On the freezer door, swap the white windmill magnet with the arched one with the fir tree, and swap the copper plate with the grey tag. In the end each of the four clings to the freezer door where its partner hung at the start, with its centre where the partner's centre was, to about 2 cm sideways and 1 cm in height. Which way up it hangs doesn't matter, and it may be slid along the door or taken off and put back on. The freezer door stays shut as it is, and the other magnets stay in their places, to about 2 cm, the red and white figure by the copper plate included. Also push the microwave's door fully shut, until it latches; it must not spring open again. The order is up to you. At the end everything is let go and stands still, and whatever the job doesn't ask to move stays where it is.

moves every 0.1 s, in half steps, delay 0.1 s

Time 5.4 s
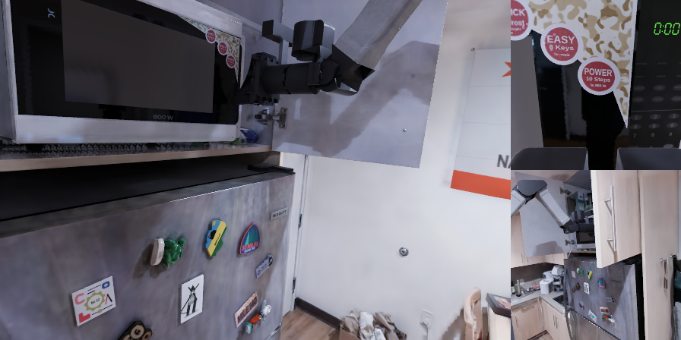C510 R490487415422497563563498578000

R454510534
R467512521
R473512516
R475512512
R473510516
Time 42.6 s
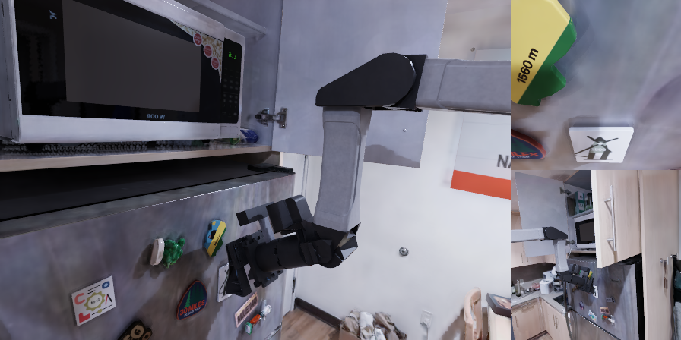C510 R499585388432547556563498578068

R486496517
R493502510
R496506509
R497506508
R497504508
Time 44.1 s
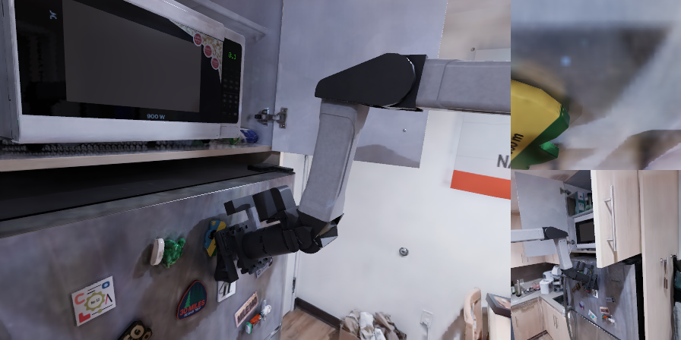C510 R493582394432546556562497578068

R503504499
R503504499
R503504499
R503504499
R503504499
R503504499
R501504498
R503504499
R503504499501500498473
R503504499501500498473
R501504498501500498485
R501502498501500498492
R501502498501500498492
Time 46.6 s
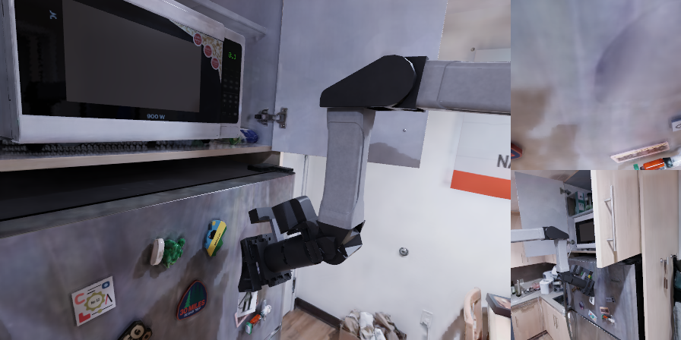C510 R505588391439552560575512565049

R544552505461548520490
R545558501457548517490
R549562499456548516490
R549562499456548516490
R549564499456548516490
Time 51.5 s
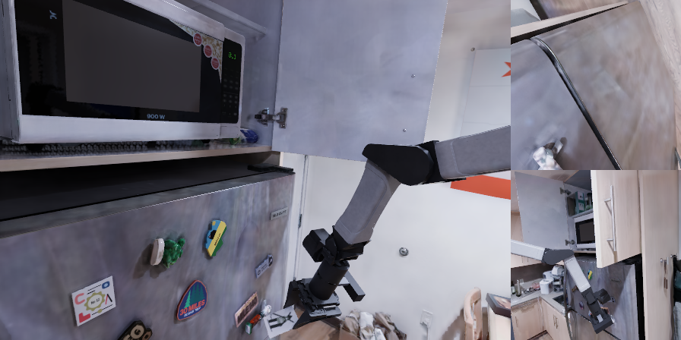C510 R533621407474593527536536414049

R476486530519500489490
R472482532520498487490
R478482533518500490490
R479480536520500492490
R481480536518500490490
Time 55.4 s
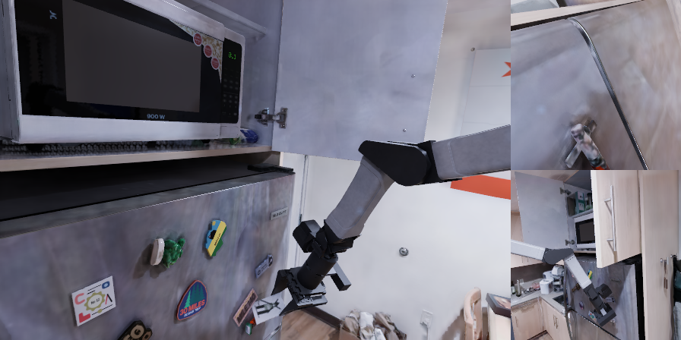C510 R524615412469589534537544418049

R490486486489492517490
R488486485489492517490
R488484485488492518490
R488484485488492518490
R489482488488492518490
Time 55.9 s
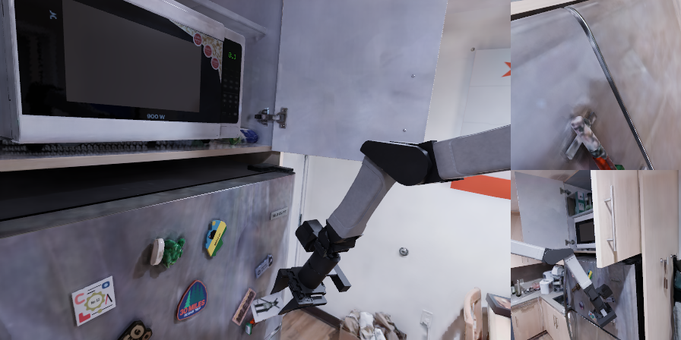C510 R524614412463588530536544418049

R489482488488492518490
R487482487488492518490
R487482487490492519490
R487480487491492518490
R487480487491492518490
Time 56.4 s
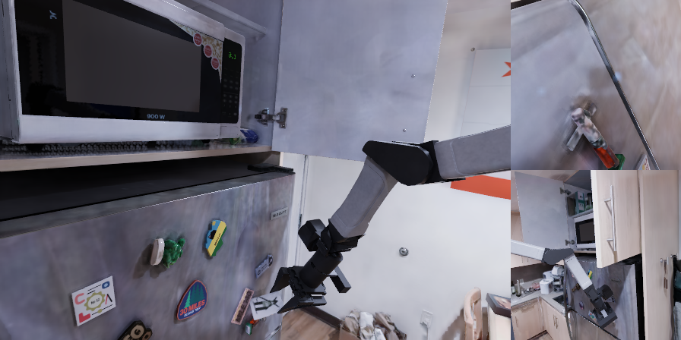C510 R523613411458586527535543417049

R487480487491492518490
R487478487491492518490
R488478490490492519490
R488478490491492518490
R488476490491492518490
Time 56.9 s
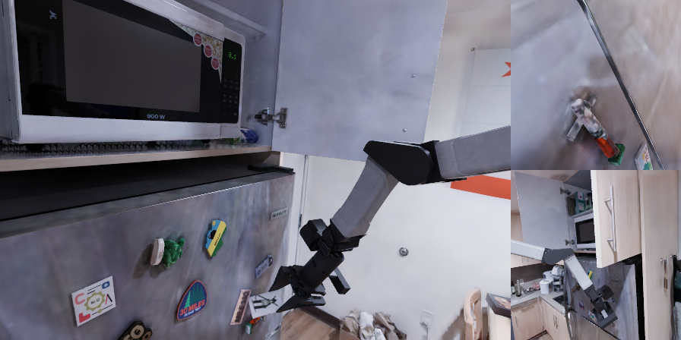C510 R522612410453585524534543416049

R488476490491492518490
R488476490491492518490
R487476491492492519490
R487474491492492519490
R490478493493492514490
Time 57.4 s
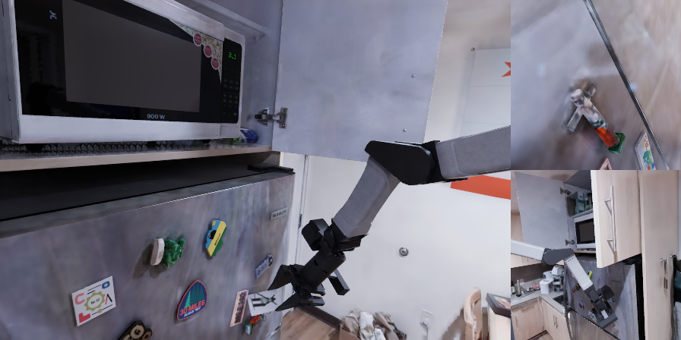C510 R521610409448583520534542416049

R491480496494494513490
R492482497495496511490
R494484498496496509490
R494484498496496509490
R494484498496496509490
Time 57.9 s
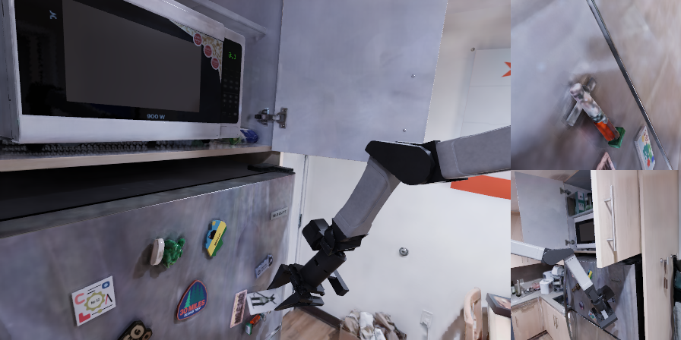C510 R521609408445582519534542416049

R496486499497496508490
R496490502
R498492503
R499496504
hold
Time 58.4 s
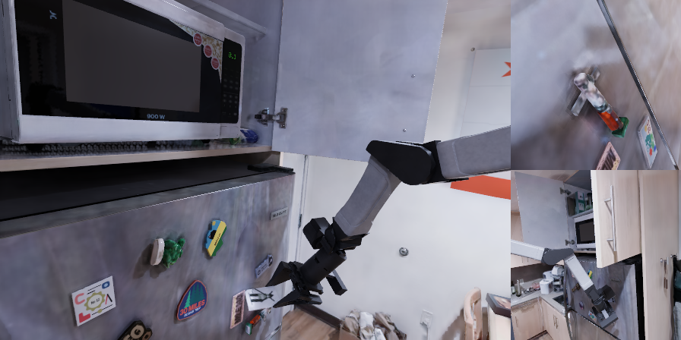C510 R519607408441579517533543416049

hold
R503504499
R505506496
R505506496
R505506496
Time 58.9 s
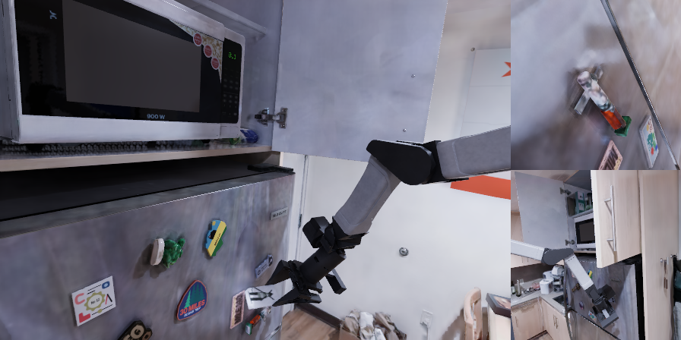C510 R519607409441579517533543416049

R504506498
R504506498
R503504499
R503504499
R503504499
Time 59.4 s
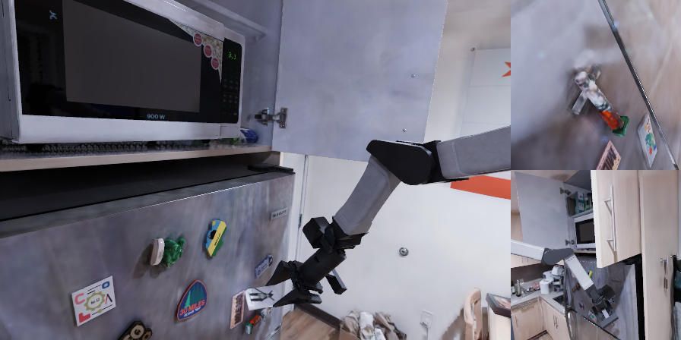C510 R519607408441579516534542416049

R519520482493502496490
R534538463487504491490
R541526453499496487490
R540504454514486486490
R519474479535476487490
R492444519553470492490
R475430546564466494490
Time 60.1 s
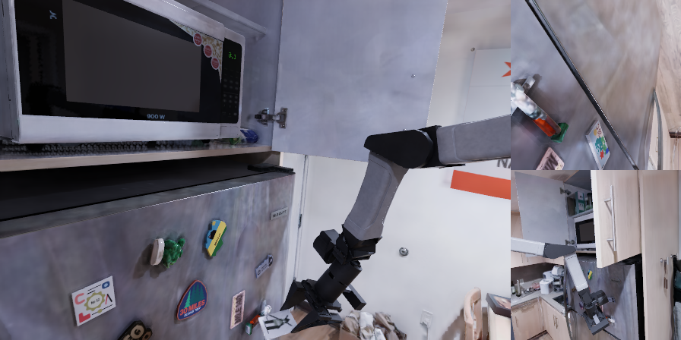C510 R529612394449586508543534416049

R471430548564466494490
R468440534562464493490
R471452515557464490490
R476462503552464486490
R476462503551466488490
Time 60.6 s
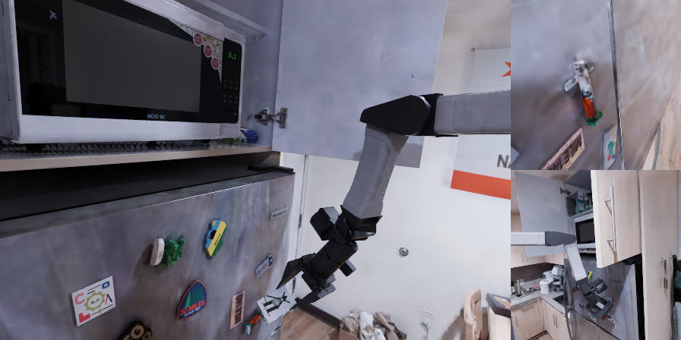C510 R527602399450583525560553441049

R475458510551466488490
R472450517553466489490
R471446519555466489490
R471444519555466489490
R472446513555464489490
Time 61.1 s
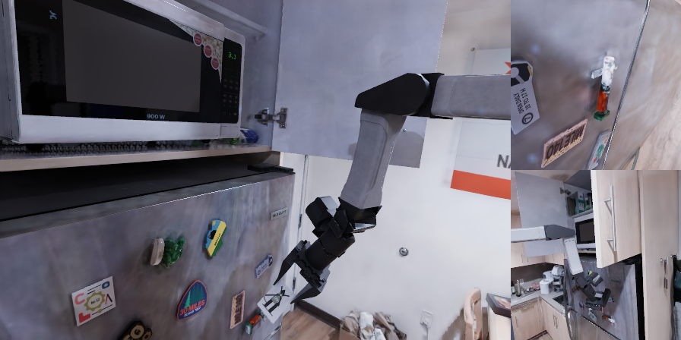C510 R525596398452581534575558469049

R473448511553464489490
R476448511553466489490
R476448511553466489490
R473446511553466489490
R471444512553466489490
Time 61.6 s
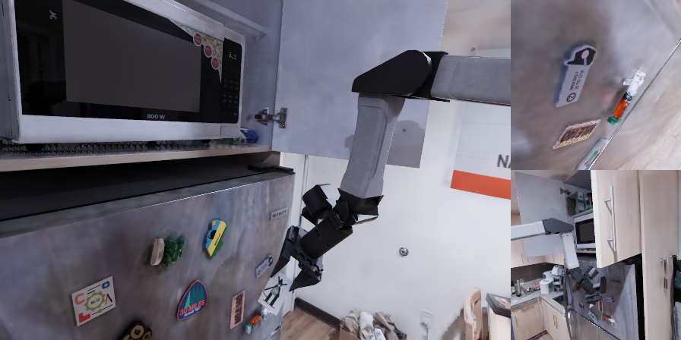C510 R523589398450575543583555501049

R468442512554466490490
R468440512554466490490
R468440512554466490490
R468442512553466489490
R468440512553466489490
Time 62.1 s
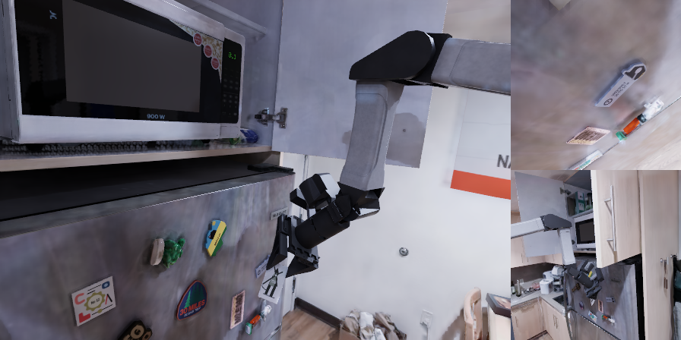C510 R520582398446567550584544532049

R468440512553466489490
R468440512553466489490
R466440511553466489490
R466440508553466489490
R466438508553466489490
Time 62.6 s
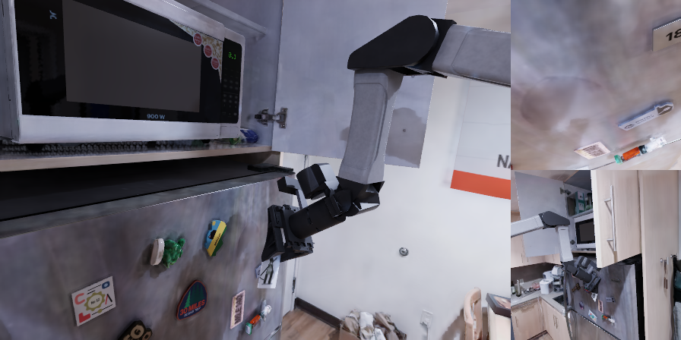C510 R517575399440559554577525559049

R461438512552466491490
R457436515552466491490
R463448512539474495490
R470456506527482499490
R475464505519490503490
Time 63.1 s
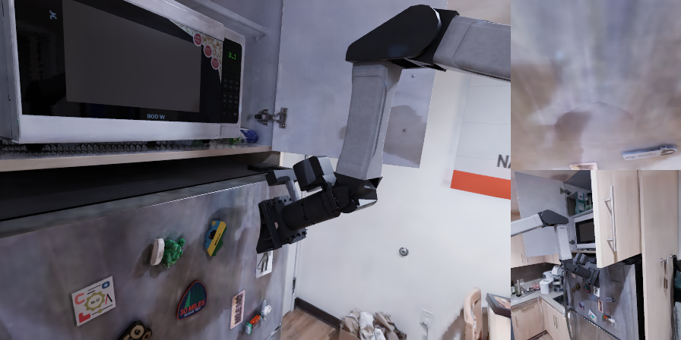C510 R513570400435552555566503575049

R476468503513494506490
R476468503512494508490
R476468501511494509490
R478470500509496508490
R486478500506496506490
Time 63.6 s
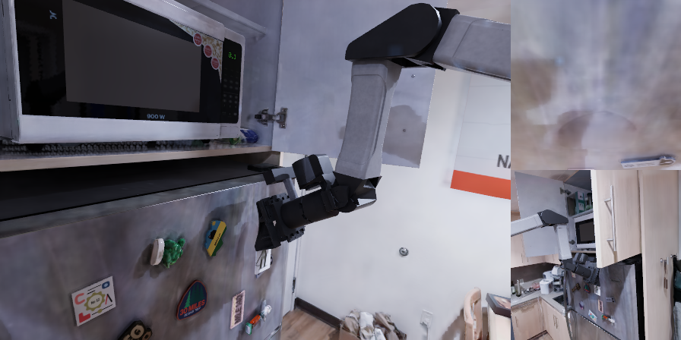C510 R512567401433549556564499577049

R493488500
hold
R503508495
R503510495
R505508496
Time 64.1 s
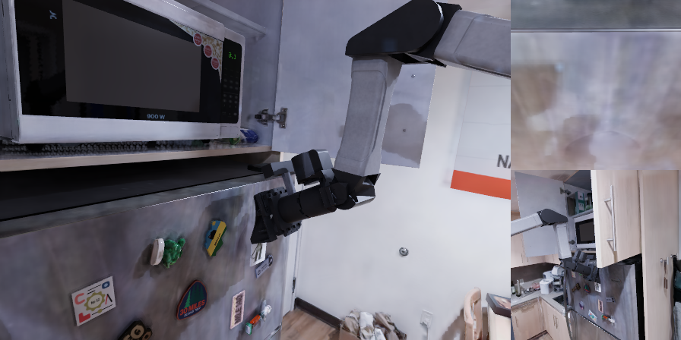C510 R509564402431545557563499578049

R505508496
R505508496
R506508499
R506508499
R506506499
R504506498
R493500510
R485496516
R479492525
R473484530
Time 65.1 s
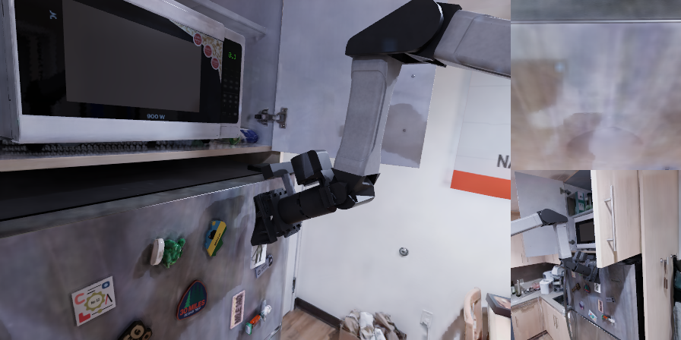C510 R509565401431547555562499578049

R476484530
R480488523
R483492518
R485494516
R488496514
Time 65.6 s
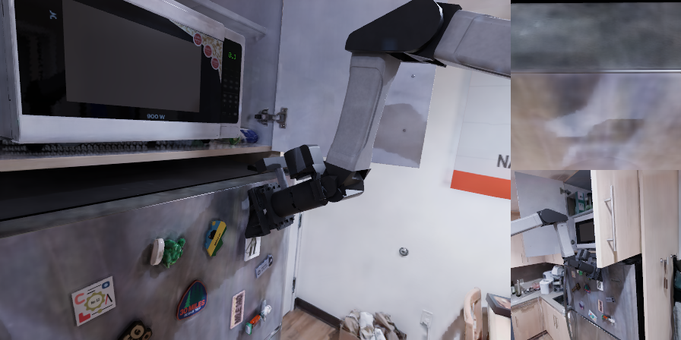C510 R506563405431546556562499578049

R491496513
R492496512
R491496511
R490494512
R488494514
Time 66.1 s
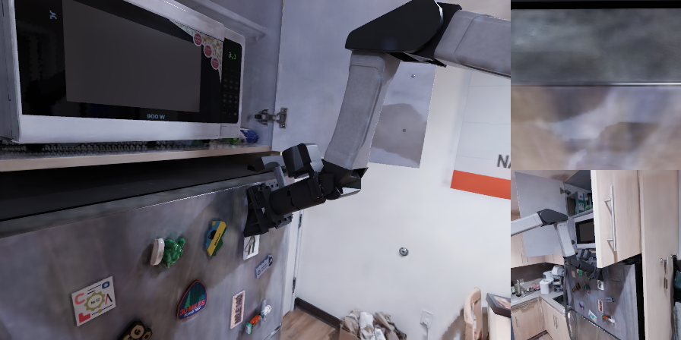C510 R505562406431546556562499578049

R490494512
R492498509
R497502505
R497502505
R497502505
R497502505
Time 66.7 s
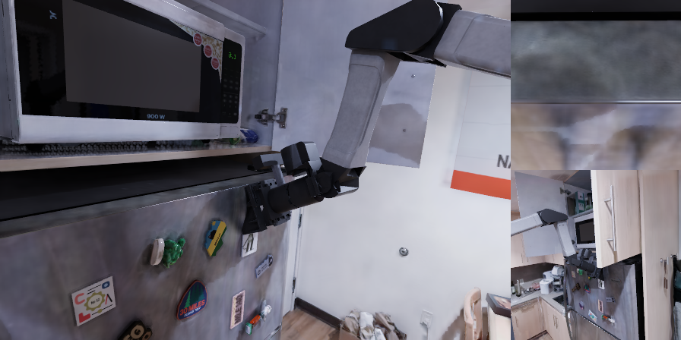C510 R504561407431546556562499578049

R497502505
R497500505
R497500505
R497498505
R498498503
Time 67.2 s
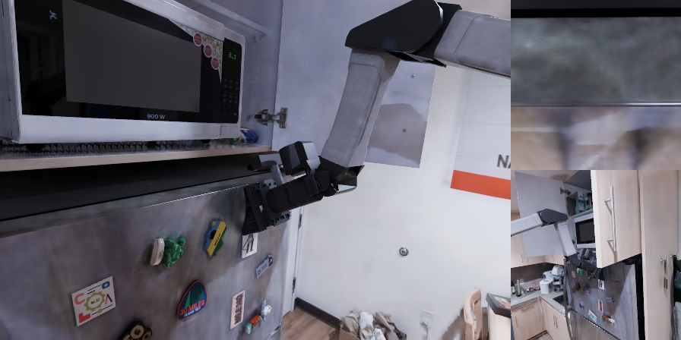C510 R504562407431547555562499578049

R498496503
R498496503
R498496503503502502525
R498496503503502502525
R498496503502502501518
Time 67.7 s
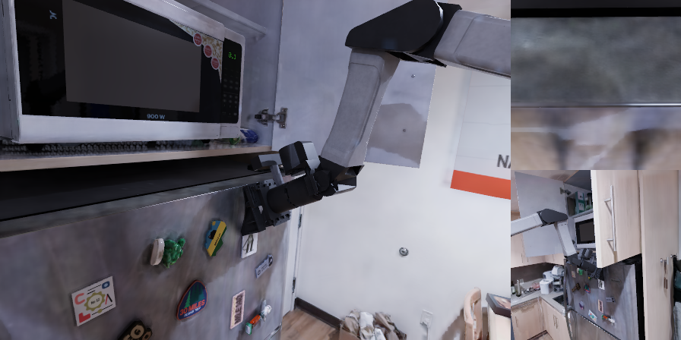C510 R504562407432547555563499578065

hold
hold
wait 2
R508508491
R514514486498500499500
R534526463
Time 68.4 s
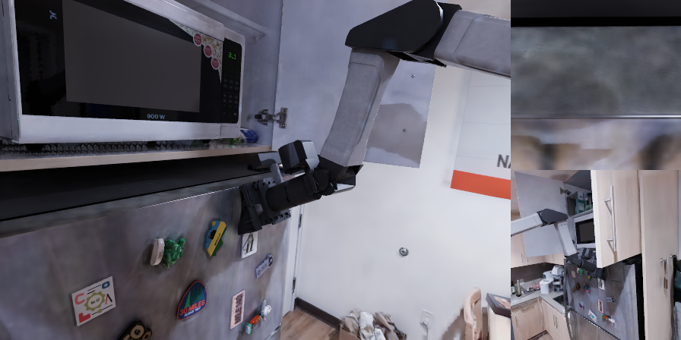C510 R503561408431546556563499578074

R554540440498500499500
R551536445
R530546462502500501488
R509554482504500505488
R508572481
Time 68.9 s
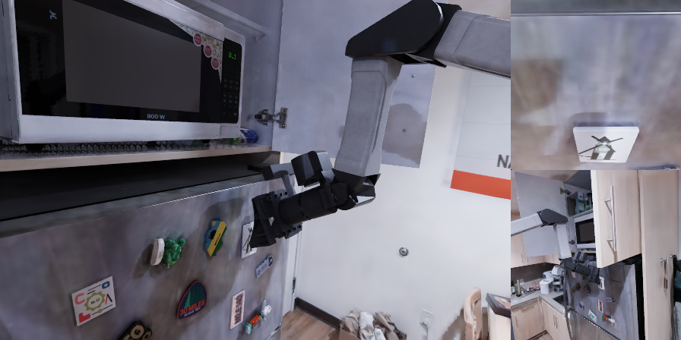C510 R510566401431546556563499578061

R512602472
R510610471496500499500
R504594476
R499592480
R495592482498502503500
